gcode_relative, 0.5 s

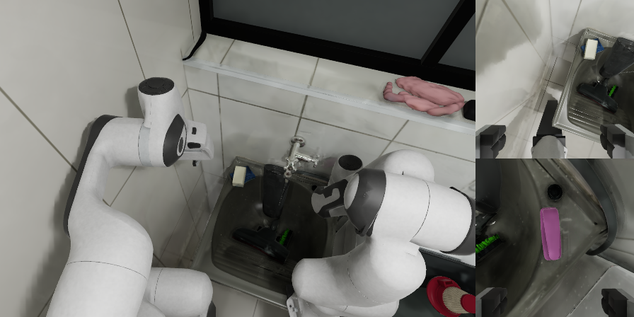R 342 -356 117, -1 -14 -99, 39 -91 12, 78. L 316 198 451, 0 1 -100, -1 -100 -1, 78. Camera -108 49 1107, 55 -2 -83, -2 -100 1

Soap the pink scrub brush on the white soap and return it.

T1 G91 G1 X5.8 Y-2.4 Z-13.2 A0.1 B-0.9 C3.8 S78.0
